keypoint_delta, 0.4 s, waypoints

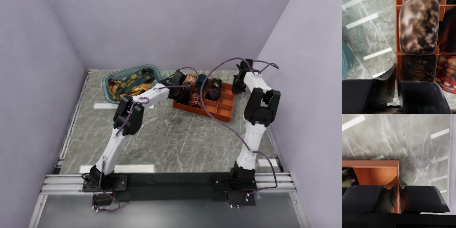R 412 817 648, 15 89 42, 95 -1 -30, 2. L 42 813 602, 18 80 57, 95 0 -31, 2. Camera 858, 1 86 51, 100 -2 0

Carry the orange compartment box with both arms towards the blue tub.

R500463495506498502497498505 L500460495497499504506499501
